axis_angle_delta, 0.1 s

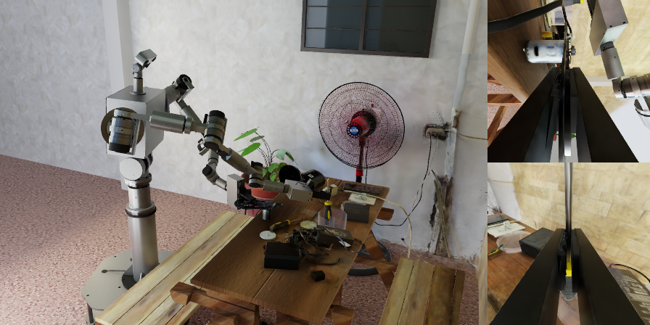R 770 -202 146, 96 17 -21, 20 -97 13, 4. L 459 -108 65, 67 -74 1, 0 1 100, 7. Camera 617 -1835 875, -10 93 -34, 99 11 0

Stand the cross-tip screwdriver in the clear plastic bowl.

right position: 0.0 0.0 -0.2; rotation: 0.94 0.32 -0.15 0.6; gripper: 0.0
left position: 0.4 0.4 -0.1; rotation: 0.65 0.07 0.76 0.6; gripper: 0.0
